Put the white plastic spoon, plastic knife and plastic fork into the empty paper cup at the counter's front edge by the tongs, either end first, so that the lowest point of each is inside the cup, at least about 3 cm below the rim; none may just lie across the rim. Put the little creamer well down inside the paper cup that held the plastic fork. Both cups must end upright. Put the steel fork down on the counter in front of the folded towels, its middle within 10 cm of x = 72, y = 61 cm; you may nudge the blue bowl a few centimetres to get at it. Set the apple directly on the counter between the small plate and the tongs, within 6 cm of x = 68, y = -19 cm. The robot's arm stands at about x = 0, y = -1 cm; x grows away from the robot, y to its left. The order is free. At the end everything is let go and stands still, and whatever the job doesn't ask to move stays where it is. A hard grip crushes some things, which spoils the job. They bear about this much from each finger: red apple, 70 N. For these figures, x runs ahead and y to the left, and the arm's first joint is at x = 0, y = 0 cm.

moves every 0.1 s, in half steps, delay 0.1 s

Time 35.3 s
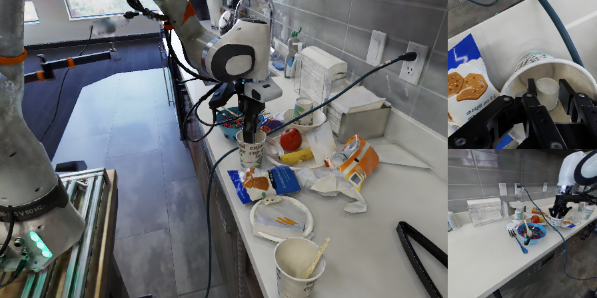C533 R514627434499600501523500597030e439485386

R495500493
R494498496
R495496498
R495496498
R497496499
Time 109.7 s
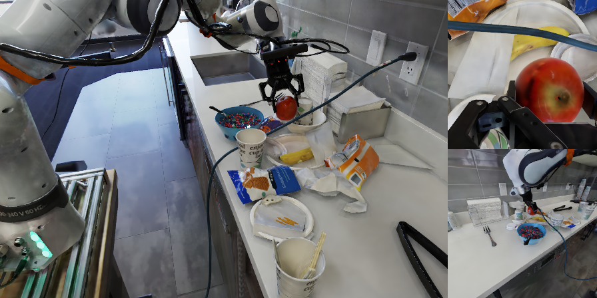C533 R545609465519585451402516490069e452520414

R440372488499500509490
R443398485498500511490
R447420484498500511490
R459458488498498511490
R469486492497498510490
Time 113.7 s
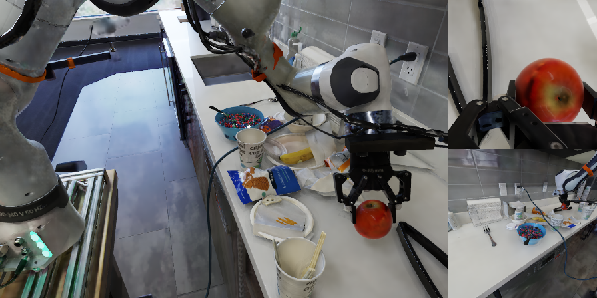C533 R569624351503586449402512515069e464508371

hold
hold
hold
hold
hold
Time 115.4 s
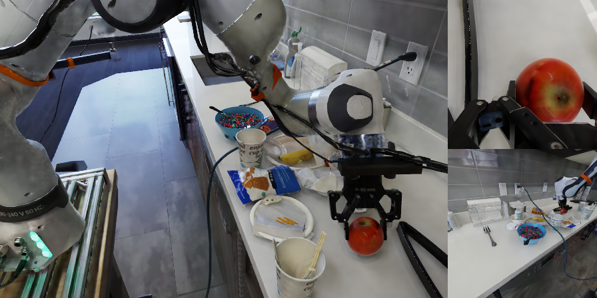C533 R568636351503586449402513516068e468514371

R504510500
R503506501
hold
hold
R498496501
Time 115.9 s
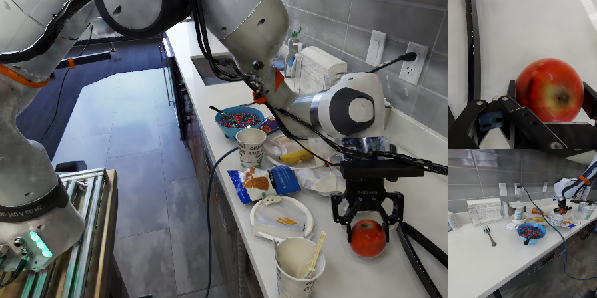C533 R569638351503586449402513515068e468516372

R496496500
R496498500
R496498500
R496498500
R496498500
R496498500
R496498500
R496498500
R496498500
R496498501
R496498501
R496498501
R496498501
R496498501501502502520
R496498501501502502520
R499498503500500500520
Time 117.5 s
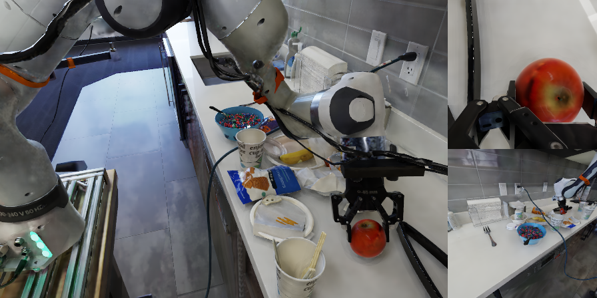C533 R568638351502586449402512516081e468516372

R501498504500500500512
R499502503
R499506503
R498506501
R498506501
R500506500
R500506500
R500506500
R500506500
R501488508
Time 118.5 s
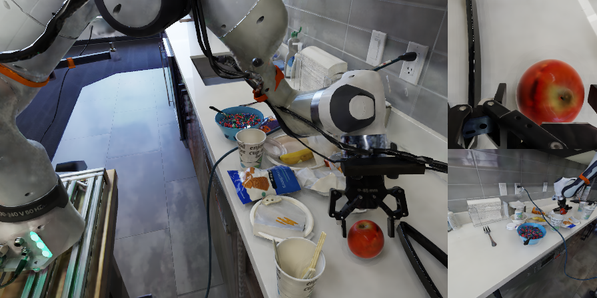C533 R568637351502586448402512516088e468515372

R501470515
R501434525
R500402534
R501372536
R497356533
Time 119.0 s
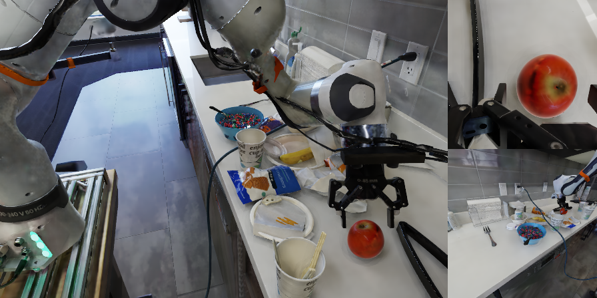C533 R569628355502586449402512516088e466511373

R495356521
R492364512
R491394504
R490420502
R491454499
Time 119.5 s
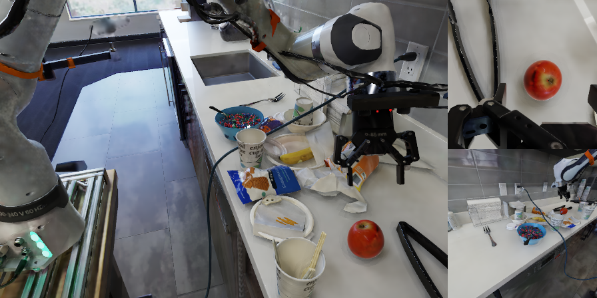C533 R569605359502586449402512516088e460502374

R491478499
R493490498
R492494496
R495494498
R495494498
R495494498
R495494498
R495494498
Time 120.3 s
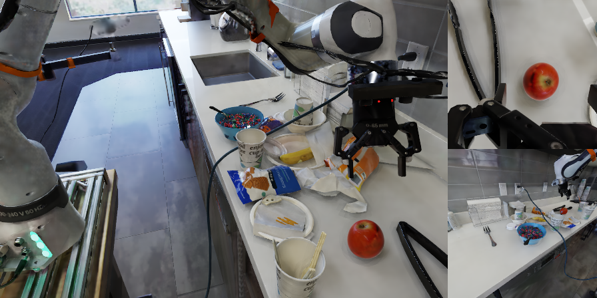C533 R569603359502586449402512516088e458500374

R497494497
R499496498
hold
hold
hold
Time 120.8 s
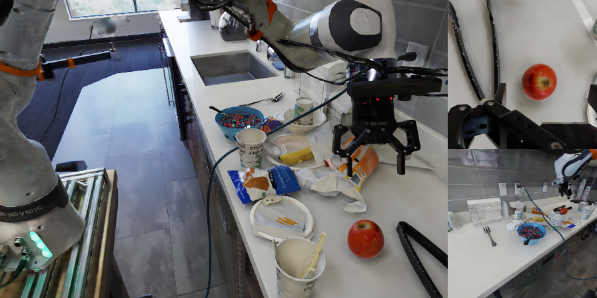C533 R568602359502586449402512516088e458499373

hold
hold
hold
hold
hold
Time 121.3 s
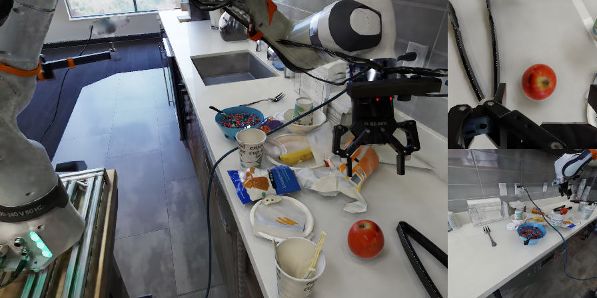C533 R568602359502586449402512516088e458499373

hold
hold
hold
hold
hold
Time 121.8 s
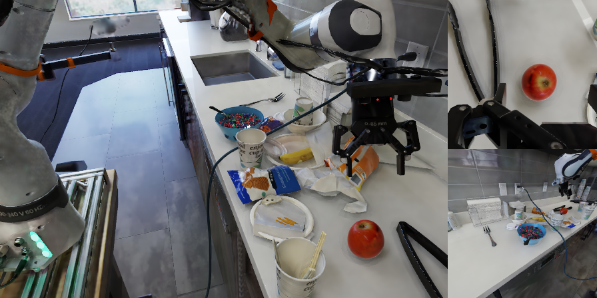C533 R568602359502586449402512516088e458499373

hold
hold
hold
hold
hold
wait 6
done
